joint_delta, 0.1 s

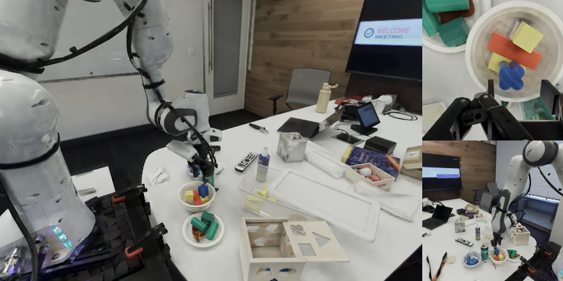R joints 26 31 -10 -142 11 172 -8, 441 89 127, 0 -6 -100, -22 97 -6, 57. Camera 133 -493 636, 46 76 -46, 85 -52 0

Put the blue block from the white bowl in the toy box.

R473562526537508531499499
